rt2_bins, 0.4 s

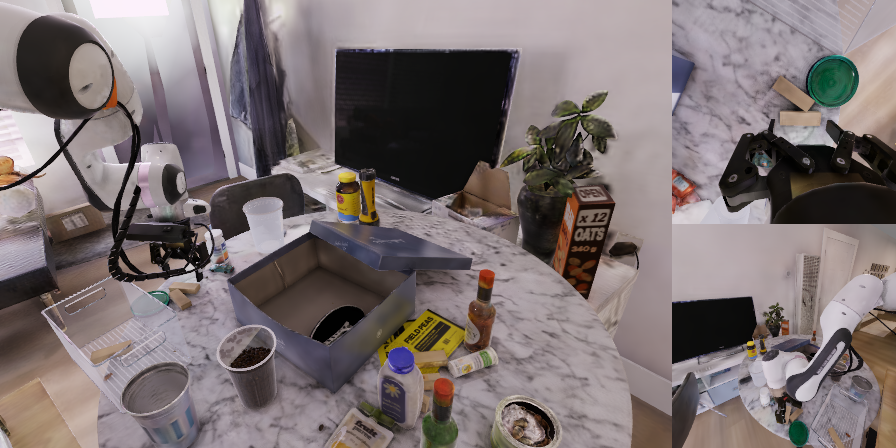R 474 401 31, -15 -8 -99, -49 87 0, 88. Camera 160 -420 578, 66 59 -47, 64 -77 -7

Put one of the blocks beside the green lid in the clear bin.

0 127 128 119 128 128 128 0
